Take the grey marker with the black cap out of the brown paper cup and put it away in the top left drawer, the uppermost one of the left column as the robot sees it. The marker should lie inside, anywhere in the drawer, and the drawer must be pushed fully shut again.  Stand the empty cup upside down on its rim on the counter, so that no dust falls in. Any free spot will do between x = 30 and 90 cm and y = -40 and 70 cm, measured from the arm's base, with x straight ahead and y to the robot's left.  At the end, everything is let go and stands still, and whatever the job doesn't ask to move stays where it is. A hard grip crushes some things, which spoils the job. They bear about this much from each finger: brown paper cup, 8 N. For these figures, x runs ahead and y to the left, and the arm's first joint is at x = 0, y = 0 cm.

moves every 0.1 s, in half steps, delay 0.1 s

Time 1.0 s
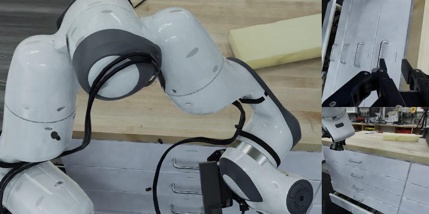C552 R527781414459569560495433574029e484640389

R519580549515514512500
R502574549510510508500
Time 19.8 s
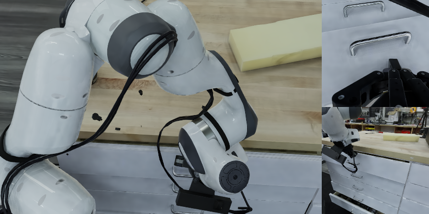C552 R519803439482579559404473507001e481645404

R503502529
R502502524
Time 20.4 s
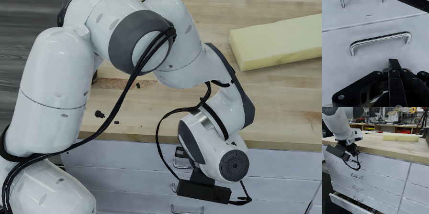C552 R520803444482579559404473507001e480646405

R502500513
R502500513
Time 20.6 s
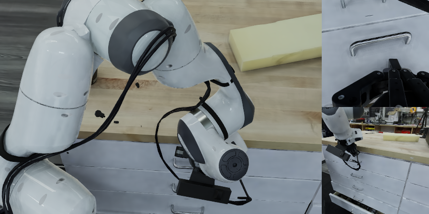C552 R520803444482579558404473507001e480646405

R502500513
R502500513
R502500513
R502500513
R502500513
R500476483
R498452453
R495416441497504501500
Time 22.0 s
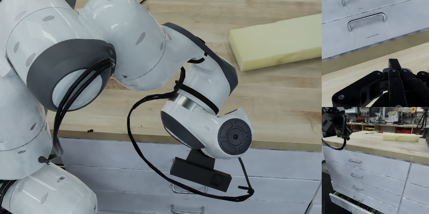C552 R518767434486584552408470524001e457624370

R465454521469534521540
R456474529463542525540
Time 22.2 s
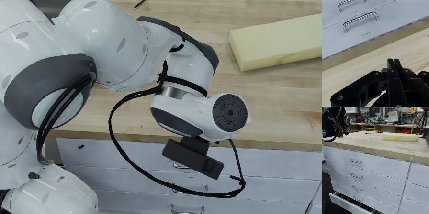C552 R515762436486588545414467538014e452623365

R452480534460548528540
R447486536457552531540
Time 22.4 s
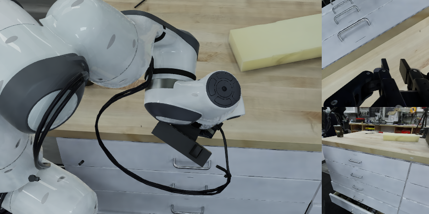C552 R512760439485591540420465549029e451623364

R443486541454554535540
R442486543451556536540
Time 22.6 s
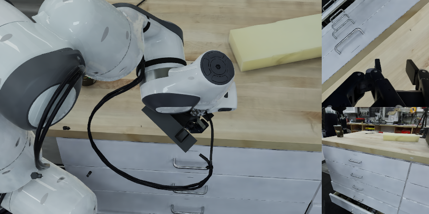C552 R507759442481593531433464565048e449623365

R442488543451558538535
R443490546454556539525
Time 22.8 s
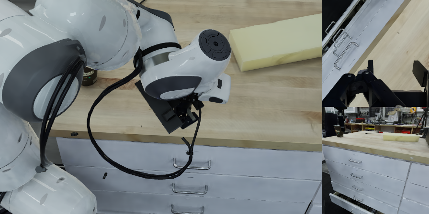C552 R501758446475594522450468581068e450623368

R446492545463552538516
R450498544476544538506
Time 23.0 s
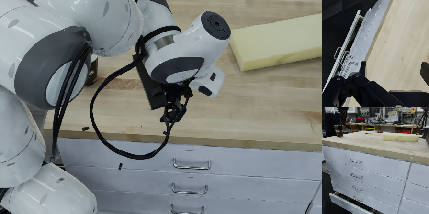C552 R495757451465593514473476593085e451624373

R447504543486544540500
R445508548494544542500
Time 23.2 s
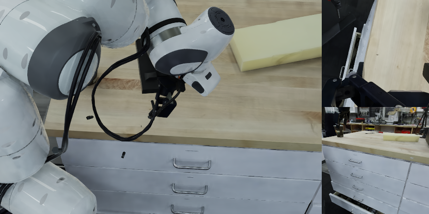C552 R487756457451586515498482598088e455625378

R443510552499546544500
R441512551503546546500
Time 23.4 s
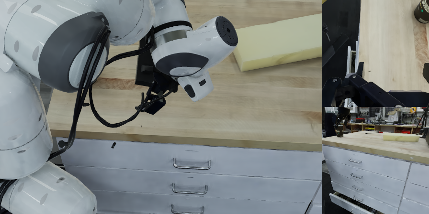C552 R483757461444580521513483598088e457626381

R442512550506546544500
R442516550506544542500
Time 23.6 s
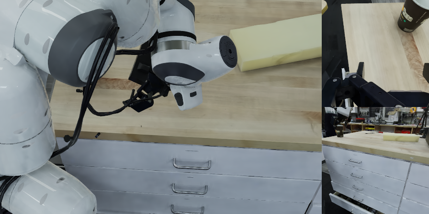C552 R477758466436569533533486593088e459627384

R441520551507542541500
R447530553506538536500
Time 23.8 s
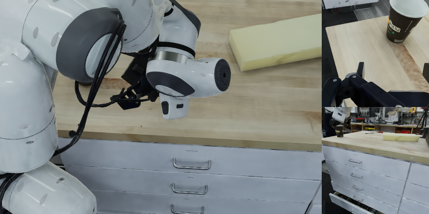C552 R471760471432557546550491586088e461629388

R450536552508536532500
R450548550508528524500
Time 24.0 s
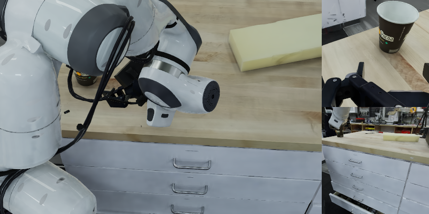C552 R465763477432547557563496578088e463631392

R453556549509522516500
R474536531506510508500
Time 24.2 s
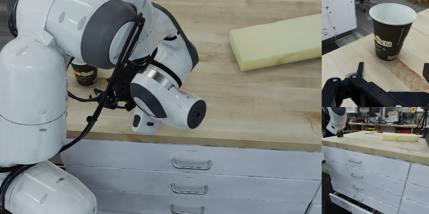C552 R459770483436539566572500570088e466636400

R493510513
R508490503
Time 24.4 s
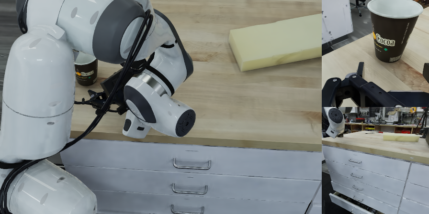C552 R457772485436538567572500569088e467638402

R501496498
R497502497
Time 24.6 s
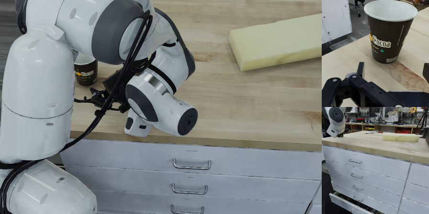C552 R458771485436537567572499569088e467637402

hold
hold
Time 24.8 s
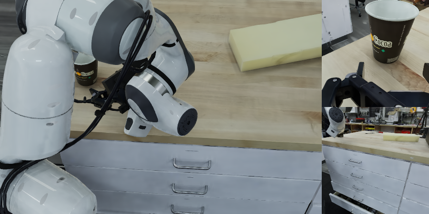C552 R458771485436537567572500569088e467637402

hold
hold
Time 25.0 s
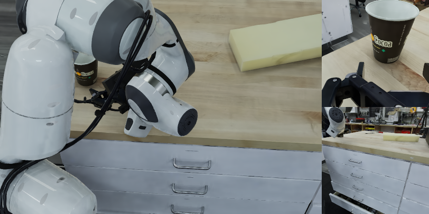C552 R458771484436537567572500569088e467637402

hold
R480510521
R461518539
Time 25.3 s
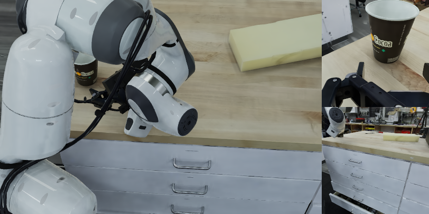C552 R457771485436537567572500569088e467638403

R450526552
R457526549
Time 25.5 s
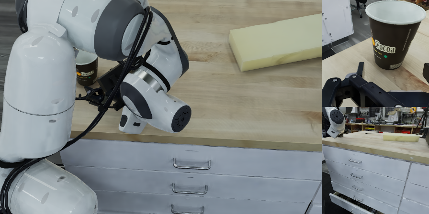C552 R451774491435537566571500570088e466640407

R468522542
R470522538
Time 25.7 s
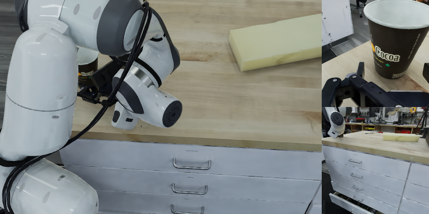C552 R448776494435537566572500570088e466641409

R472520532
R477516528
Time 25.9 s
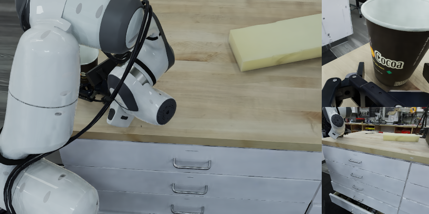C552 R444778498435537566572500570088e465643412

R491508514498502499485
R499502504500502500485
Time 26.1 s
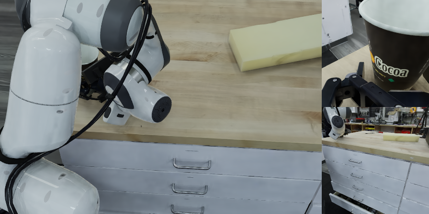C552 R442779500435537566572500570086e465645414

R502496501500502500488
hold
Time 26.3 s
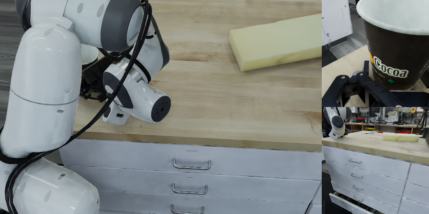C552 R442780500435537567572501569073e465645414

hold
hold
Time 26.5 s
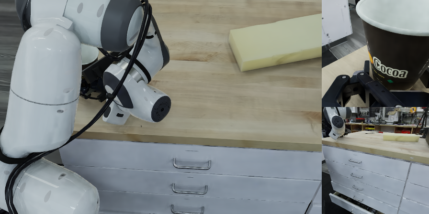C552 R442779501436537567572501569073e465645414

hold
hold
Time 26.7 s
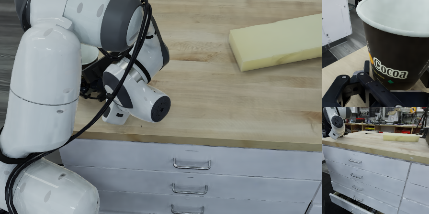C552 R442779500436537567572501569073e465645414

R500478500
R500456500
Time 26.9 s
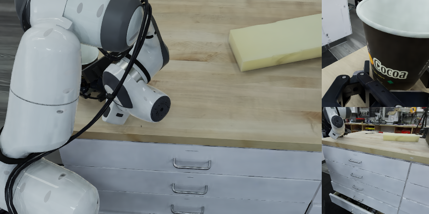C552 R442779501436537567572501569073e465644413

R501428498
R499420496
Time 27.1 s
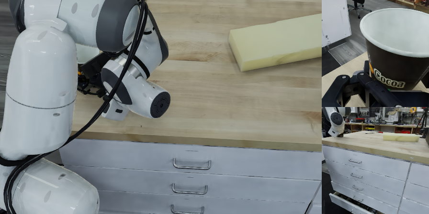C552 R443773501436537567573500569073e463641409

R499416496
R497416497
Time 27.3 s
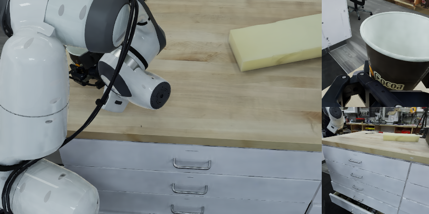C552 R443764501436537567573500569073e459635403

R497452497
R499488497
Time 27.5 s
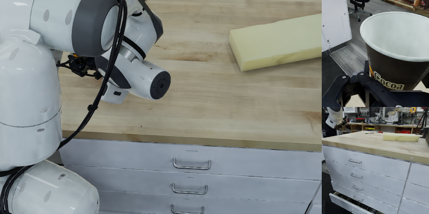C552 R443755501436537567573500569073e456632397

R499512497
R501504503
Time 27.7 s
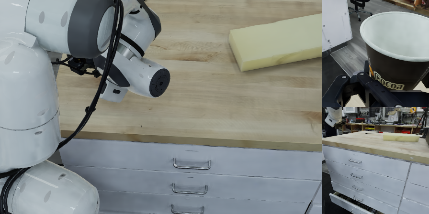C552 R442755500436538567573501569073e456631396

R501498503
hold
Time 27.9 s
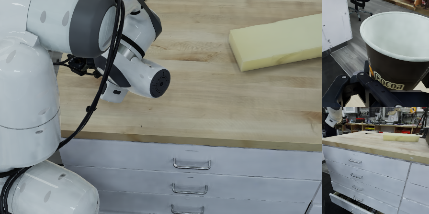C552 R443755500436538567573500569073e456631397

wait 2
R551498482512508485500
R603496462523516470500
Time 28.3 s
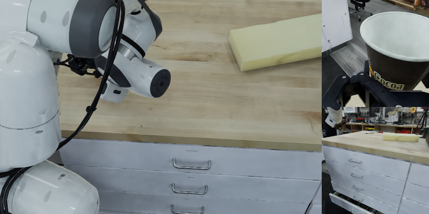C552 R444756500437538568573498569073e456631396

R629492448527520467500
R615492452526518469500
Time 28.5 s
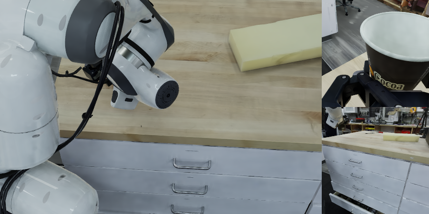C552 R461755494449538577576479561073e457629391

R611496461525518466500
R615496458525518466500
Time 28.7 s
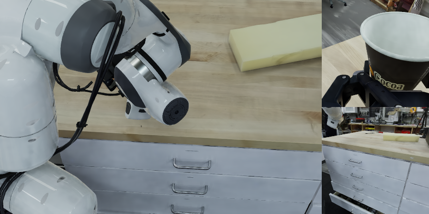C552 R470755491457537582577467555073e459629389

R617496457522516468500
R617498458520516467500
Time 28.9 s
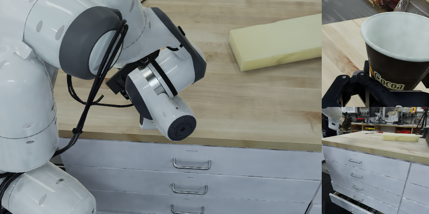C552 R483754486467535588575453547073e461629387

R615504462518516466500
R617504463516516467500
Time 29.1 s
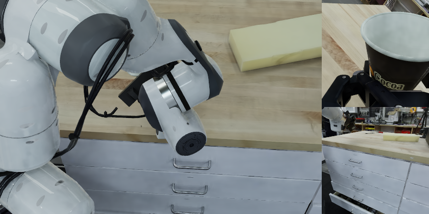C552 R495754481476532592571441539073e464629386

R621504464516516466500
R621504464517516464500
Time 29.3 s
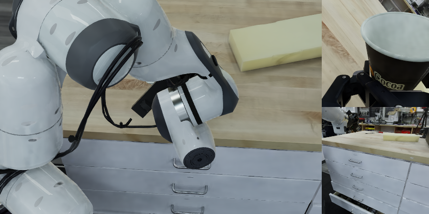C552 R508754477486529595564430531073e468631387

R618508465515518463500
R620508466514518460500
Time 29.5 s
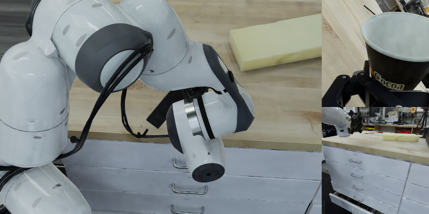C552 R521755473496524597555420522073e473633388

R621506471513520456500
R621510471512520455500
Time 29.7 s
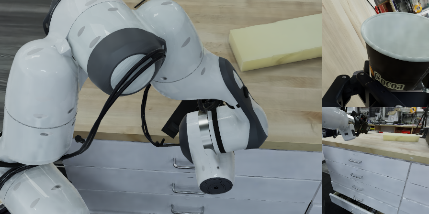C552 R538755468509518598539409513073e480637389

R618512474510518453500
R617510476512518449500
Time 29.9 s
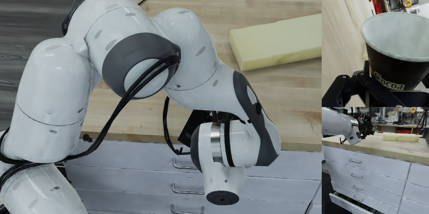C552 R547756466516513598527404508073e485641391

R607510480511514445500
R595512483510512442500
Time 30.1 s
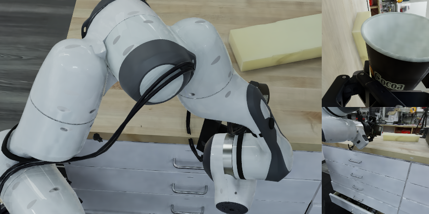C552 R560757463524505597508400503073e491647393

R577508491509508439500
R559506495508506435500
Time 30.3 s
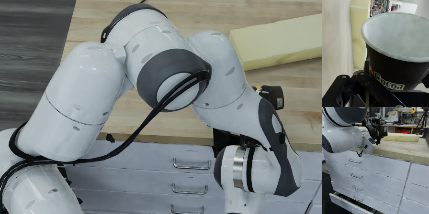C552 R569758461528496596485401500073e497654394

R532506499507502432500
R517504500508502431500
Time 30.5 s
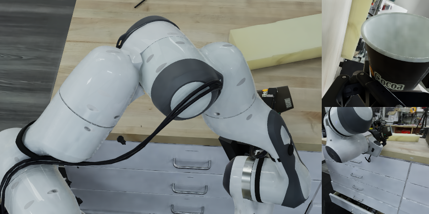C552 R574758461527487595460408498073e503661395

R497502501508500431500
R485504501506500430500
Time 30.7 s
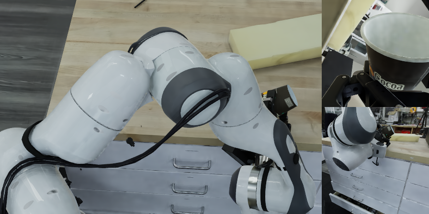C552 R575759461523477595437422496073e506668397

R478508503505500432500
R476510502504498434500
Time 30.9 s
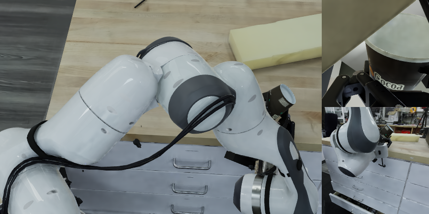C552 R573759461516470594419442495073e509674398

R478514503503498437500
R482516502504498440500
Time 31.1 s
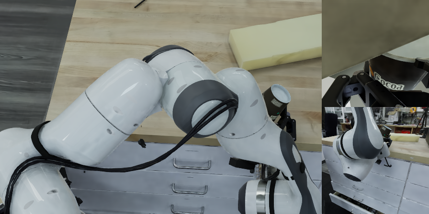C552 R570760461508466594407464494073e510680399

R489518502504498446500
R493524502503498450500
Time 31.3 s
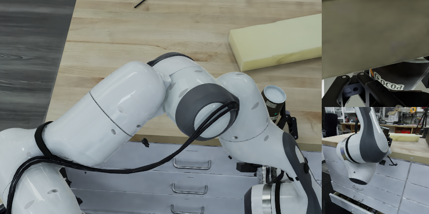C552 R569762461500464593401485494073e511685400

R498514499501500473500
R500504500500498494500e497514509
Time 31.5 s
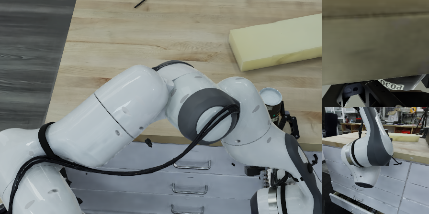C552 R568764461494464593400500493073e512689401

Re495502509
hold
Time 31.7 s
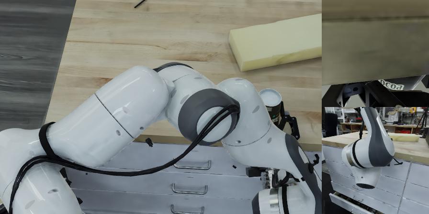C552 R568764461492464593400502492073e512691401

hold
hold
